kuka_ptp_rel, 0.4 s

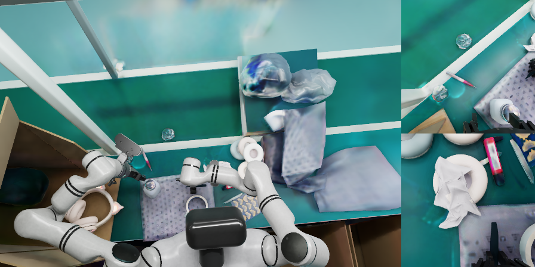R joints 77 125 -126 -60 -127 -88 346, 264 40 30, 0 0 -100, -100 6 0, 17. L joints -38 -58 104 110 93 93 -191, 305 251 202, 13 -11 -98, -64 -77 0, 60. Camera 59 18 1272, 33 -2 -94, -9 -100 -1

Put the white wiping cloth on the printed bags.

R: PTP_REL {A1 2.16, A2 -3.21, A3 2.99, A4 -5.12, A5 2.57, A6 -5.47, A7 1.55}
R: GRIP(60.3)
